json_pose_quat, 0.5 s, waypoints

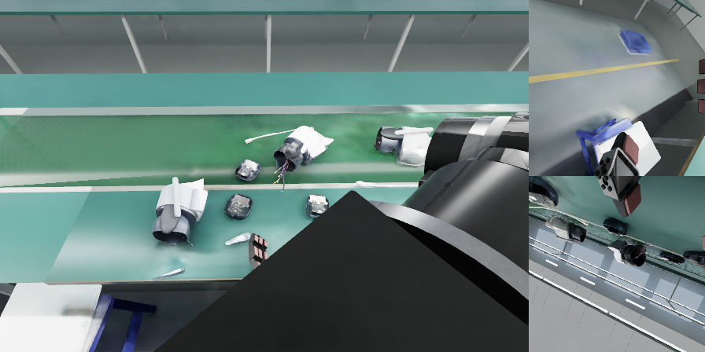R 272 -339 61, 44 -47 -76, 88 4 48, 115, tips -35 86 166, 57 209 226, 57 235 200, 58 254 168. L 462 513 226, 74 -14 -65, -16 -99 4, 117, tips -33 -92 163, 54 -218 212, 49 -244 186, 46 -262 154. Base. Head -40 52. Camera 97 -42 908, 48 -40 -78, -64 -77 1
{"right": {"position": [0.272, -0.339, 0.061], "rotation": [0.343, 0.695, 0.632, 0.004], "gripper": 0.115, "thumb": [-0.035, 0.086, 0.166], "index": [0.057, 0.209, 0.226], "middle": [0.057, 0.235, 0.200], "ring": [0.058, 0.254, 0.168]}, "left": {"position": [0.462, 0.513, 0.226], "rotation": [0.049, 0.907, -0.065, 0.414], "gripper": 0.117, "thumb": [-0.033, -0.092, 0.163], "index": [0.054, -0.218, 0.212], "middle": [0.049, -0.244, 0.186], "ring": [0.046, -0.262, 0.154]}, "base": [0.000, 0.000, 0.000], "head": [-0.699, 0.902]}

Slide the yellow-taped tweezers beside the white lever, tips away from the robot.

{"right": {"position": [0.267, -0.346, 0.079], "gripper": 0.104, "index": [0.033, 0.199, 0.219], "middle": [0.030, 0.224, 0.193], "ring": [0.033, 0.245, 0.162]}, "left": {"position": [0.463, 0.513, 0.227], "index": [0.055, -0.218, 0.212]}, "head": [-0.693, 0.905]}
